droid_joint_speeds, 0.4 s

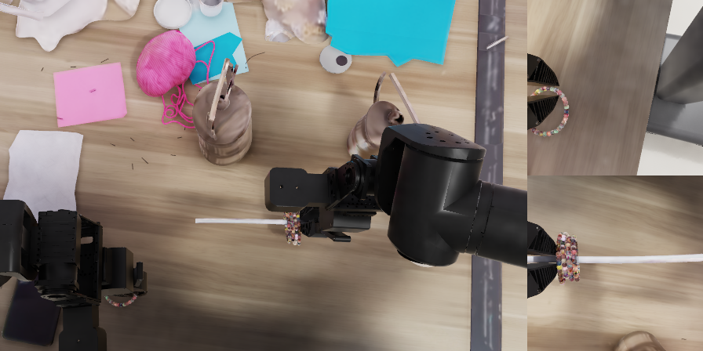R joints -101 -46 105 -126 -51 54 38, 359 -73 79, -5 30 -95, 99 17 0, 7. L joints -68 78 -86 -143 -22 -13 -72, 232 178 55, -1 -16 -99, -20 97 -15, 10. Camera 147 -30 974, 29 4 -96, 13 -99 0

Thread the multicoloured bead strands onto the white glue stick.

[0.00, 0.00, 0.00, 0.00, 0.00, 0.00, 0.00, 1.00, -0.20, -0.08, 0.25, 0.47, 0.49, -0.48, 0.47, 1.00]
